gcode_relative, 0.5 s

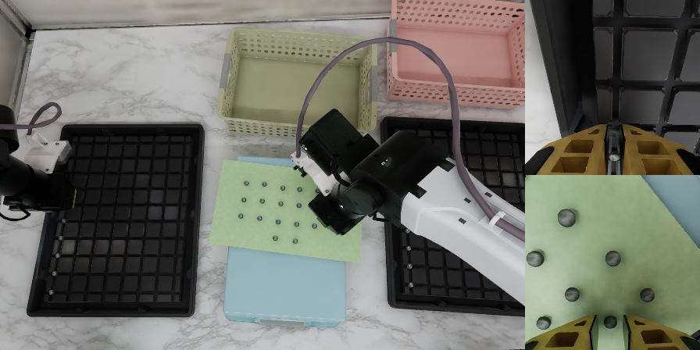R 281 -83 100, 8 6 -99, 62 -79 0, 18. L 324 412 33, 0 0 -100, -2 -100 0, 7. Camera 145 32 694, 32 0 -95, -3 -100 -1

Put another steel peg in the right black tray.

T1 G91 G1 X0.1 Y0.3 Z-0.1 A0.0 B0.0 C0.0 S2.2
T2 G91 G1 X0.0 Y0.0 Z0.0 A0.0 B0.0 C0.0 S18.0
